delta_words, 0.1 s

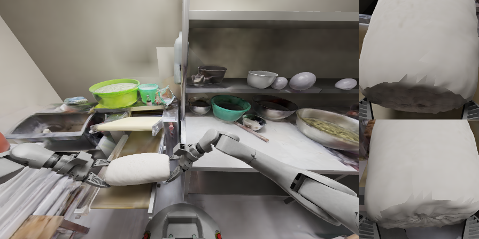R -59 592 315, -66 75 -3, -4 1 100, 119. L -382 598 289, 65 75 14, 21 0 -98, 118. Base. Camera 613, 0 59 81, 100 -1 0

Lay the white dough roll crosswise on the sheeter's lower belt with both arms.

R left 11 down 3 near 3 tipaway 0 close 3 L left 10 down 4 near 5 tipaway 0 close 2 B500500500
